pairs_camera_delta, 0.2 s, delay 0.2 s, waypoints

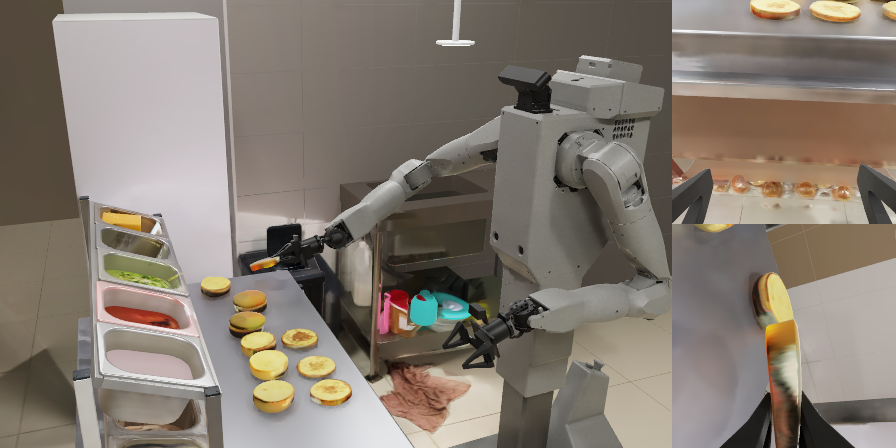R -194 113 2092, -91 32 -27, -30 -95 -11, 15. L 304 330 1658, -87 45 -20, -37 -34 86, 89. Base. Camera 895, 0 -94 -34

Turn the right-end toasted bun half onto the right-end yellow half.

R: position x=-47 y=+11 z=-20 rotation rx=+7.6 ry=-3.1 rz=-1.1 grip=-2 | base forward=+0 left=+0 turn_left=+0.0
